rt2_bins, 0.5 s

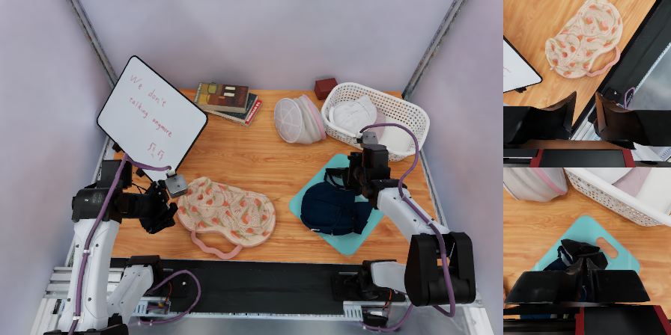R 334 -287 85, 75 2 -66, 2 -100 -1, 9. L 136 240 190, 32 -55 -77, -86 -51 1, 37. Camera -172 12 955, 51 2 -86, 2 -100 -1

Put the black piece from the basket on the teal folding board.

0 120 126 121 128 128 128 255 128 128 128 128 128 128 141
